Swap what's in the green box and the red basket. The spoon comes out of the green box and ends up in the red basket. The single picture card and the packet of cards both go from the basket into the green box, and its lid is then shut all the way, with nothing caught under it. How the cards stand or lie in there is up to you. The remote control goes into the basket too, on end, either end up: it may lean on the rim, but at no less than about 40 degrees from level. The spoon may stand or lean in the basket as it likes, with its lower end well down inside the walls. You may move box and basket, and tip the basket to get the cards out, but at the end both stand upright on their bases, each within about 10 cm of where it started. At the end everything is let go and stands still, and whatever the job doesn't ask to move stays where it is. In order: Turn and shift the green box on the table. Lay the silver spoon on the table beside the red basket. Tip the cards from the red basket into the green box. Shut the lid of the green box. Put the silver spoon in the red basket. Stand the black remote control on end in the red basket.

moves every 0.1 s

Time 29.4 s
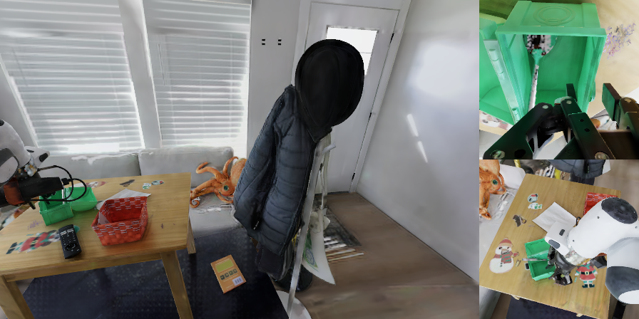C523 R326607397472591532429504429033e386507274

hold
hold
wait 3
R502490497
R503480495
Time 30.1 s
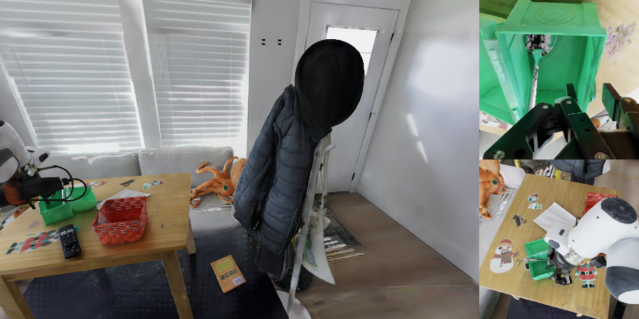C523 R326606397472590532429504429033e386507274

R505468493
R507458490
R507455501500503501500
R507455514500506502500
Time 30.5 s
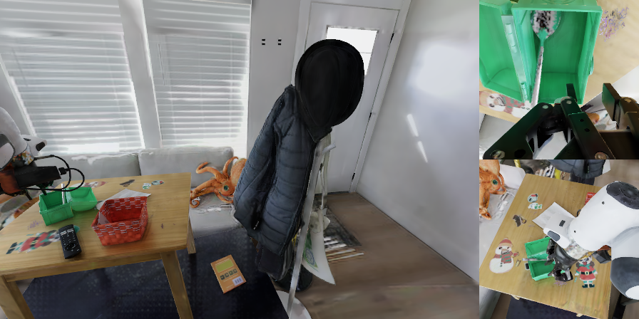C523 R326595398472590533429503430033e387506271

R506463527499508502500
R505471534499509502500
R503479536499508501500
R501490528499506501500
